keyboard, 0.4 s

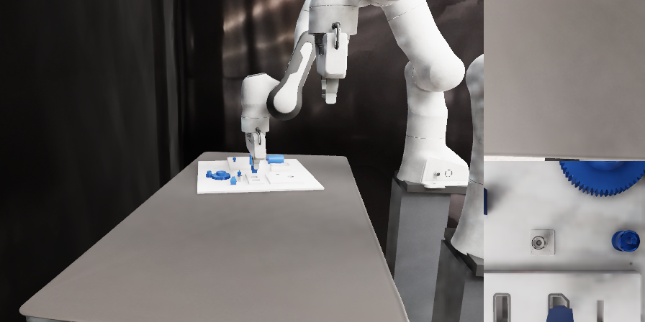R 44 319 1268, 1 100 -1, -10 1 99, 12. L 166 59 781, -1 100 2, 12 -2 99, 78. Camera 374, 0 23 97, 100 0 0

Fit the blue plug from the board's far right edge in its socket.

R> f6 s1 x5
